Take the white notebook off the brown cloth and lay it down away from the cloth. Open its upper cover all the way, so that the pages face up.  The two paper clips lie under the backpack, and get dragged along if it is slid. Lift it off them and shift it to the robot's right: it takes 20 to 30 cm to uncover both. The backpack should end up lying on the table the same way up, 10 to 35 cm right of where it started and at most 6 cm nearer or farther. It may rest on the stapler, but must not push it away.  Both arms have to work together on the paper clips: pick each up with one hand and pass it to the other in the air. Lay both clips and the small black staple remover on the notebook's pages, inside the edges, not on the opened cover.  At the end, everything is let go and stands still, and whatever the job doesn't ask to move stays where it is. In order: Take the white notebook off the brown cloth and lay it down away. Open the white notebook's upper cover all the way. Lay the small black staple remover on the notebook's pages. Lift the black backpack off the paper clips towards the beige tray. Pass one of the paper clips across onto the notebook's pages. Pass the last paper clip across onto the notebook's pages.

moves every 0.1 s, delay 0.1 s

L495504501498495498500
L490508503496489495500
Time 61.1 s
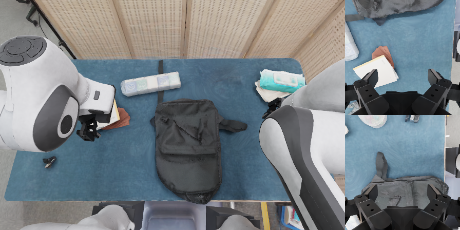C569 R569638290499600502488502401085e559554171 L443637299498600501493501400085e435554180

L482515505492481491495
L476522507488474488495
L471527510485469485493
L469529512483466484500
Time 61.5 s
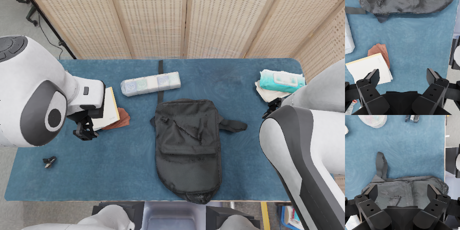C569 R569638290499600502488502401085e559554171 L437640300506600497510497401080e435552184

L469529514482465484494
L470529514482465484500
L471528514482466483493
L471527514483466483500
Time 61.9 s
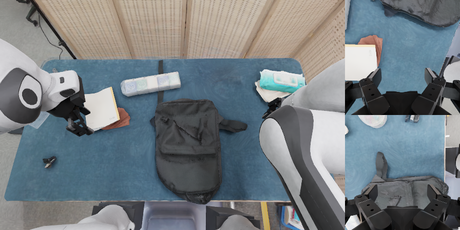C569 R569638290499600502488502401085e559554171 L428649302525596489540479411073e435547198

L470527514483466483494
L469526514483465484500
L469526514482465483494
L469527515482466483500
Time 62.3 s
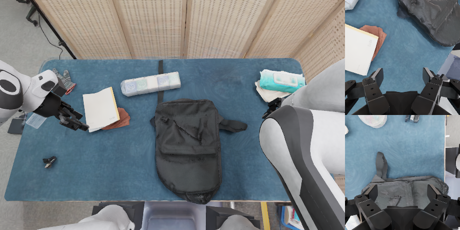C569 R569638290499600502488502401085e559554171 L418656305545588488563459434067e431546214

L469527515483466483493
L468528516483466483500
L468528515483466483494
L468528515483466483500
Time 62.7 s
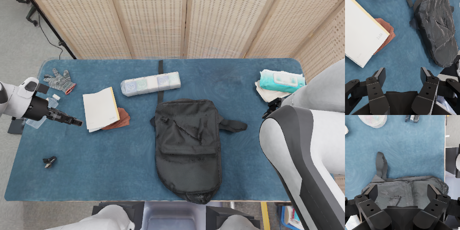C569 R569638290499600502488502401085e559554171 L409664308562578495572440465060e426547229

L468527515483467483494
L468527515484467482500
L472528515484467482493
L474528514484467482500
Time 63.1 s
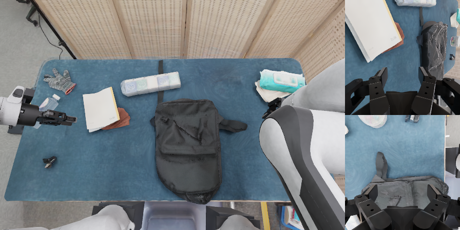C569 R569638290499600502488502401085e559554171 L401670311573568506569427496053e421551241

L480534513487474485500
L484539513490481489500
L494545513494489493500
L502550513496494495500
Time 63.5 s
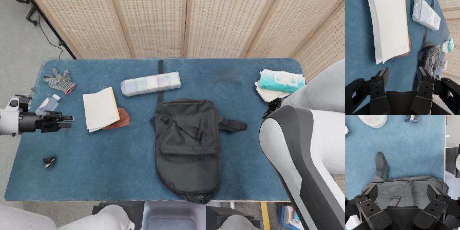C569 R569638290499600502488502401085e559554171 L394681314578559521554420525050e414558253

L507546512498497497500
L507542510
L503528508
L500516506
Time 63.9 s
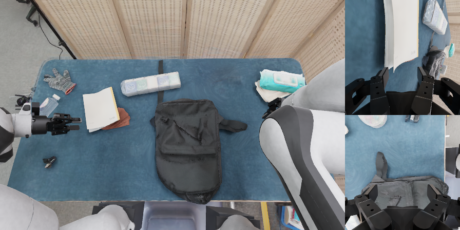C569 R569638290499600502488502401085e559554171 L396693316579557521551419530050e411564261

L497507505
L496503505
L497503505
L497503504
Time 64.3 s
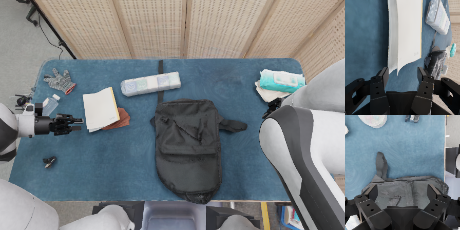C569 R569638290499600502488502401085e559554171 L396695316579557521551419530050e410565263

L498504503
L499504502
L500504501
L500503501
